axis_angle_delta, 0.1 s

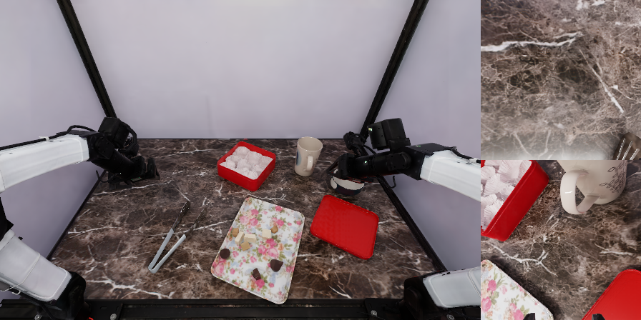R 335 -279 174, 57 40 -72, 14 -91 -39, 36. L 347 322 124, 39 -19 -90, 13 -96 26, 95. Camera -171 11 658, 76 0 -65, 0 -100 0

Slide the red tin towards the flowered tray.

right position: 3.0 7.6 -1.4; rotation: -0.52 -0.14 0.85 19.6; gripper: 2.4
